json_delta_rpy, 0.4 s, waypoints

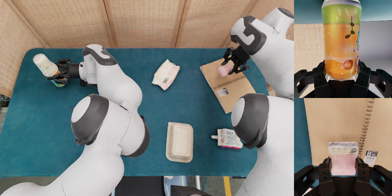R 669 -402 92, -12 21 -97, -85 -52 -1, 43. L 570 481 114, -8 100 -1, -100 -8 5, 56. Camera 179 -18 864, 36 2 -93, 7 -100 1

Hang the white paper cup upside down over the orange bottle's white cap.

{"right": {"position": {"x": 26.9, "y": -14.6, "z": -52.7}, "rotation": {"roll": 0.7, "pitch": 0.9, "yaw": -4.9}, "grip": 0.04}, "left": {"position": {"x": 11.2, "y": -3.2, "z": -2.4}, "rotation": {"roll": 0.7, "pitch": -2.5, "yaw": -0.8}, "grip": 0.20}}
